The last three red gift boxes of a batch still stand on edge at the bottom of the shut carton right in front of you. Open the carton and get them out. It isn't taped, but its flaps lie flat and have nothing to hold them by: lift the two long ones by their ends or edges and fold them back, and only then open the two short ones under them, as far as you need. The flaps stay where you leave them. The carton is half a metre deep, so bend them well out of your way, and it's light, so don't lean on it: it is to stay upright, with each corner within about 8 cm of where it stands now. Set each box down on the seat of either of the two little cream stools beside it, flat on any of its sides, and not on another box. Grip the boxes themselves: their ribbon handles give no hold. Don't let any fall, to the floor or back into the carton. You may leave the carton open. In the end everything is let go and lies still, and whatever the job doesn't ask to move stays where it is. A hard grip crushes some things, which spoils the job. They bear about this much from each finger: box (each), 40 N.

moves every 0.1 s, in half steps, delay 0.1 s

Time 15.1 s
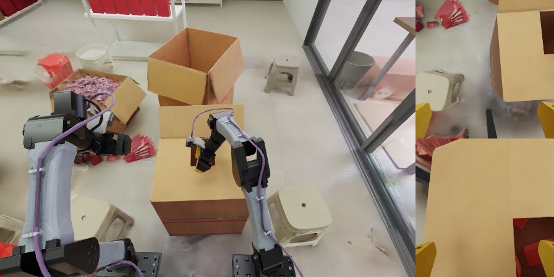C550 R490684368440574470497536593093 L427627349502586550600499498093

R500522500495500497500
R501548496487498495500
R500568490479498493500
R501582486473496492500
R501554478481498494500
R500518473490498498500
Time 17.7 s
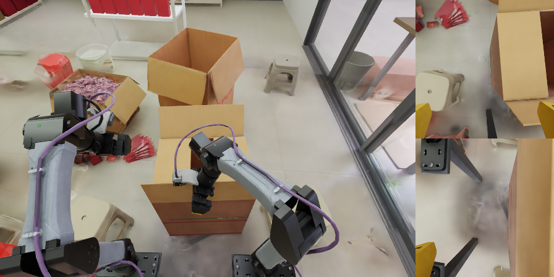C550 R491664316462591483494516599093 L427627349502586550600499498093

R508508457526508485500
R505518460527508488500
R505530442528506486500
R502518462525506489500
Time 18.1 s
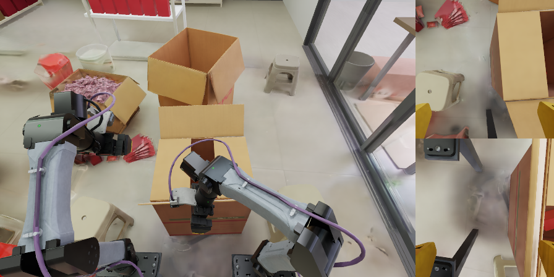C550 R493668304471595489493510599093 L427627349502586550600499498093

R498524473523510491500
R495534476520512492500
R496548462517508489500
R493532476516508493500
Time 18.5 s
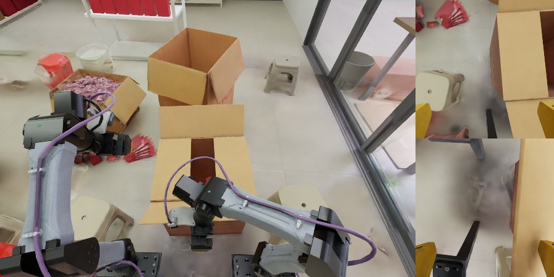C550 R494676295480598492493507600093 L427627349502586550600499498093

R489536487517510496500
R486548491517508496500
R487566485514506491500
R485552493513506495500
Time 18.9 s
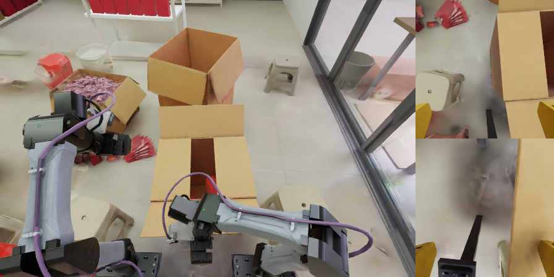C550 R496684288487599493495506600093 L427627349502586550600499498093

R483558504514506493500
R480564514514506493500
R480578514515504489500
R487538540520516492500
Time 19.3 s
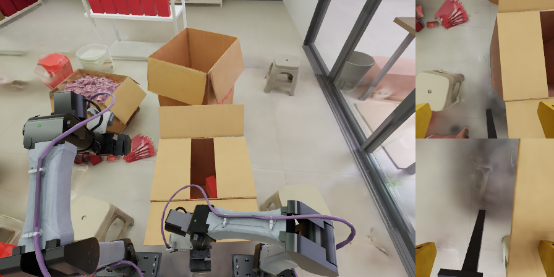C550 R496695287496600493497507600093 L427627349502586550600499498093

R489492565525530499500
R492450590530544505500
R495426603532550503500
R503416605533552501500
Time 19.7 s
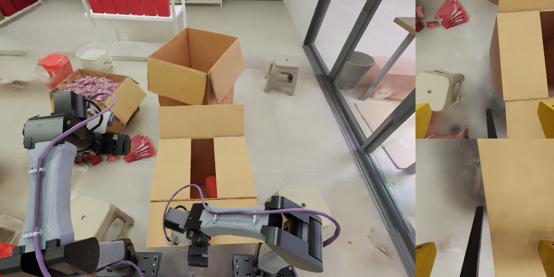C550 R496695295498600499515501599093 L427627349502586550600499498093

R514418602531550499500
R525430600530552496500
R529438601530552494500
R526450602530552492500
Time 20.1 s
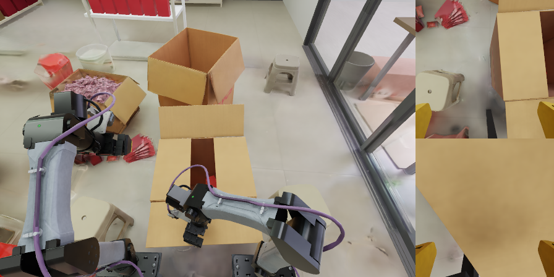C550 R497686309500600508541492591093 L427627349502586550600499498093

R526460604530552492500
R525476606529552490500
R527484607527554490500
R526486610529554490500
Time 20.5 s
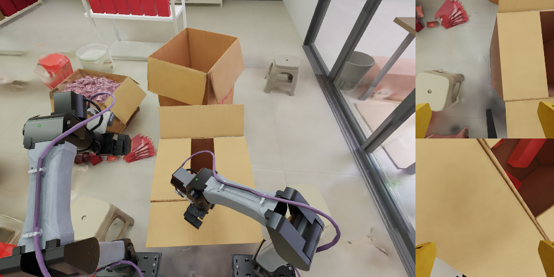C550 R501684322506599515563485576093 L427627349502586550600499498093

R524482612530554492500
R521480615532552493500
R519480617534552493500
R518480619534554493500
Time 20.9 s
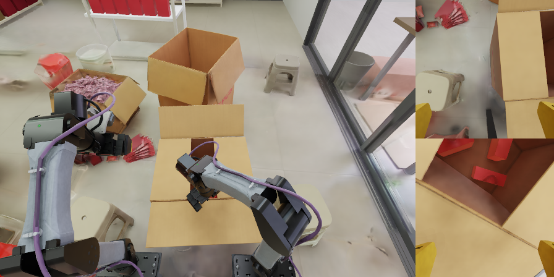C550 R505684335514597519580478556093 L427627349502586550600499498093

R518482621535554491500
R517480617535552491500
R518480604533546491500
R519480588530540492500
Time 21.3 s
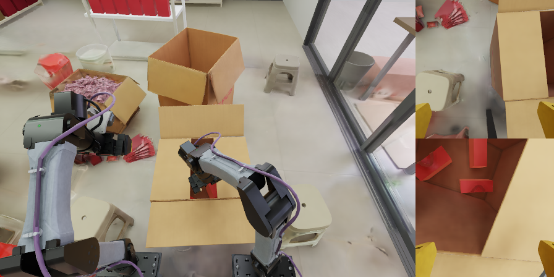C550 R507685349521595522591472532093 L427627349502586550600499498093

R516480565525528491500
R514480556523524491500
R513482552521520490500
R515482553519520490500
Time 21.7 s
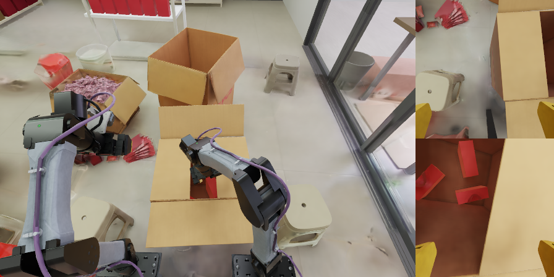C550 R508685356524594524594471519093 L427627349502586550600499498093

R518482547517518489500
R517482543517516489500
R518482539515514489500
R518482539515514487500
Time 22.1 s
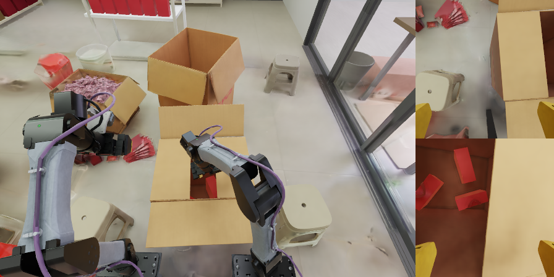C550 R508685359525593525595471512093 L427627349502586550600499498093

R517484541515514487500
R517484535515512487500
R514484528513508489500
R513482523513506489500
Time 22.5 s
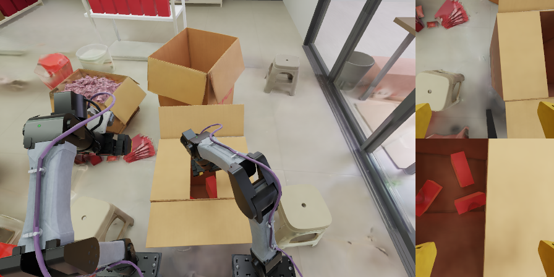C550 R509685362527593525595471507093 L427627349502586550600499498093

R513482523511504488500
R513482523511504488500
R513482523511504488500
R512486519510504490500
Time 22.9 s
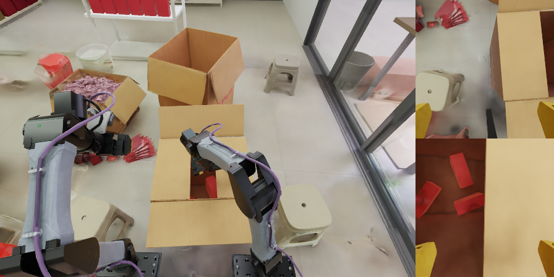C550 R509684363528592527595469505093 L427627349502586550600499498093

R512490511508502492500
R509494506504502493500
R505498503
hold
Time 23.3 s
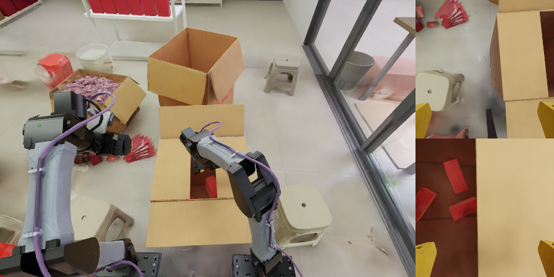C550 R511683365532590529594465503093 L427627349502586550600499498093

hold
hold
hold
R515522499499500487500
R531546499497500475500
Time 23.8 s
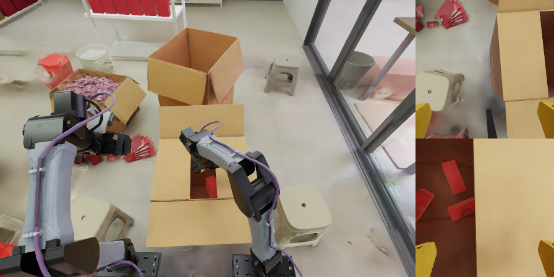C550 R511683365534590529593464503093 L427627349502586550600499498093

R543564499496502462500
R552574497494502456500
R549554499497502467500
R548528498501500478500
